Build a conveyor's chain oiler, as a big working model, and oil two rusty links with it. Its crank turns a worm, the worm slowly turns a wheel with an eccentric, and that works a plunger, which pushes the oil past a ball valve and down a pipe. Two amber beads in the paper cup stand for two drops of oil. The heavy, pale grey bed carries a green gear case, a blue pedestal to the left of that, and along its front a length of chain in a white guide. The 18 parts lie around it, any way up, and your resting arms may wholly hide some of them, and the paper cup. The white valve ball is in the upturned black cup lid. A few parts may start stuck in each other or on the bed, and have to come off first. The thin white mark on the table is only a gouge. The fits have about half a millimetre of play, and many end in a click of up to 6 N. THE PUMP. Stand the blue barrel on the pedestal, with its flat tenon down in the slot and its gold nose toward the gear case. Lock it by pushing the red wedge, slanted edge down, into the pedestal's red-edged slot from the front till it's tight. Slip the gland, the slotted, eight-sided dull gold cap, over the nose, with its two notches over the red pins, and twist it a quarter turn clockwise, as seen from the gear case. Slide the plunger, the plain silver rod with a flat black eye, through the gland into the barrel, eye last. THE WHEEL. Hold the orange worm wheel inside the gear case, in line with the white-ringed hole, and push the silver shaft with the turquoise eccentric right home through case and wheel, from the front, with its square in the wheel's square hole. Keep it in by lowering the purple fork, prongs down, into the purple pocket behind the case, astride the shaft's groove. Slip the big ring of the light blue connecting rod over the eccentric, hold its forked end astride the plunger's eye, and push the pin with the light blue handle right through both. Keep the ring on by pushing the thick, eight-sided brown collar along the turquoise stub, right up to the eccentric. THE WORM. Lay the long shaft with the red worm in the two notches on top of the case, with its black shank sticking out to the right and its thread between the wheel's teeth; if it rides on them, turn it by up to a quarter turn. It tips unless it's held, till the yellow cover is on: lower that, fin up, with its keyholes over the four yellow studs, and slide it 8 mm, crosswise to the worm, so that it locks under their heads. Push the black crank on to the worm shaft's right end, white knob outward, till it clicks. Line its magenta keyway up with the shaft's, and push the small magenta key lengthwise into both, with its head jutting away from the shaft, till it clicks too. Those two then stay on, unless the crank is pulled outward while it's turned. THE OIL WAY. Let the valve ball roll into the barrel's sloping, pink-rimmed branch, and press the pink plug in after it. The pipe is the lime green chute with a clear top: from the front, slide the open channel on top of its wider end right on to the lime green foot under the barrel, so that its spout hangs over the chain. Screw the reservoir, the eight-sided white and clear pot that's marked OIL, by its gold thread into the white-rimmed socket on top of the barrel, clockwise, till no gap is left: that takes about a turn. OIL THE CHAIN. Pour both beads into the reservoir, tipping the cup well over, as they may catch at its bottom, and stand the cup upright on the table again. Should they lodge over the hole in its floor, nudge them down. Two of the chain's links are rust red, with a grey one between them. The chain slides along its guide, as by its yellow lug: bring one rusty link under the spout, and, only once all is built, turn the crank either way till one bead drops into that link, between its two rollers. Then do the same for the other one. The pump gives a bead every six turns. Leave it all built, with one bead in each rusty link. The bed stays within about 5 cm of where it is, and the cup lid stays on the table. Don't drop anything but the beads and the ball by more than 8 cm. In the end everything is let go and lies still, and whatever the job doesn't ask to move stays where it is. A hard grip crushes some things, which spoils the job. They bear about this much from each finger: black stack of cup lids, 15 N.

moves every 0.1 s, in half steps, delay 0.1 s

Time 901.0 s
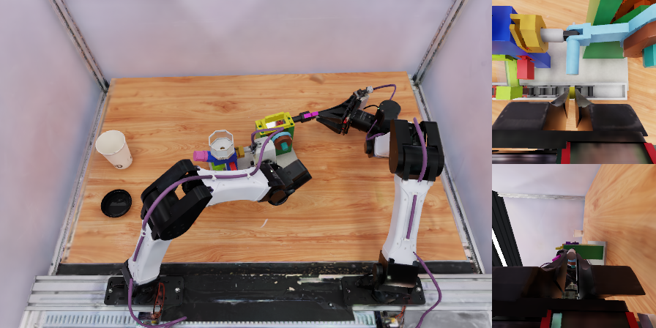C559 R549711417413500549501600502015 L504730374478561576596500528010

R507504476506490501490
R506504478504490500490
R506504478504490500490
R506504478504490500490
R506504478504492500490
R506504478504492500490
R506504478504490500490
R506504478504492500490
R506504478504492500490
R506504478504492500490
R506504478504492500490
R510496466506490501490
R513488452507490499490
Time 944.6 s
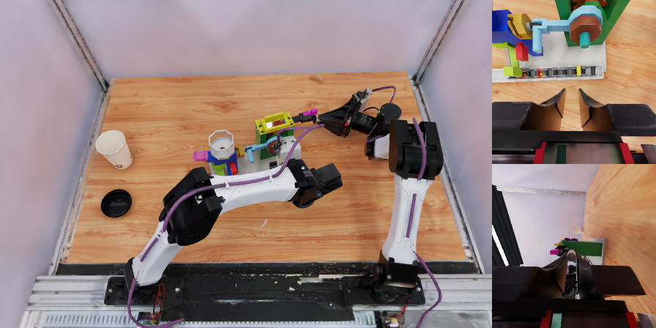C559 R550712415411498546500600504015 L517719365477564573597506526027

L506444497511496493500
L507444495511496493500
L508448498511498493500
L509454500511498493500
L507460504511498493500
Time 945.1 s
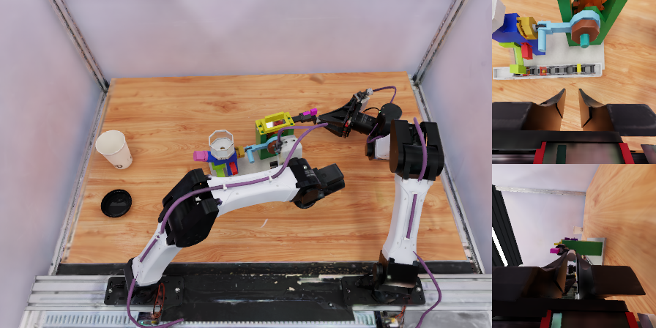C559 R550712415411498546500600504015 L517716363477564573596505526027

L508462507511498493500
L508464507511498493500
L508464507511498493500
L508466507510498494500
L505472507509498496500
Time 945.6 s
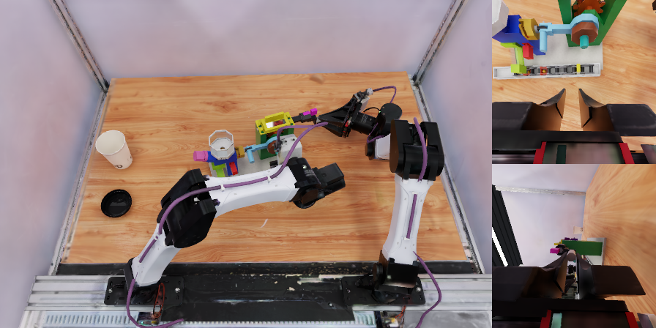C559 R550712415411499546501600504015 L518713363478564574596502526027

L502484505507498499500
L497498505
L496504502
L499506502
L500506500
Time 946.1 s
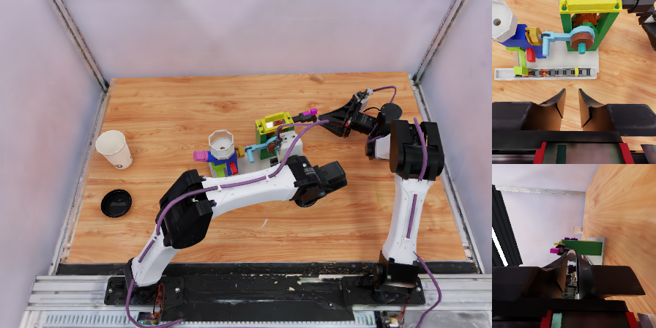C559 R550712415411499546501600504015 L518710364478561576596501527027

L500506500
L500506500
L500506500
L501506498
L500506500
L500506500
R500498500502500501522 L500506500
R500498500502500501522 L500506500
R500498500502500501520 L500506500
R502498505 L500506500
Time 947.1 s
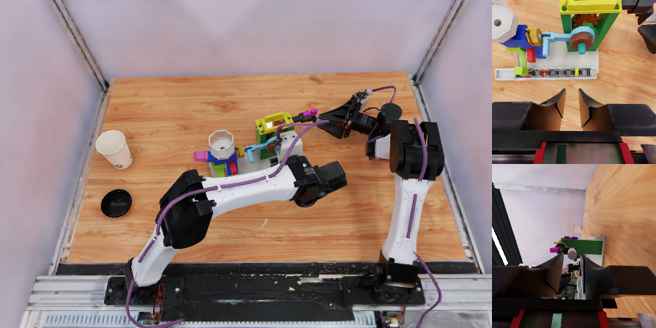C559 R550712414411499545501600504035 L518710364478561576596501527027

R502498508 L500506500
R502500508 L500506500
R502500508 L500506500
R517502498 L501506498
R534504489 L501506498
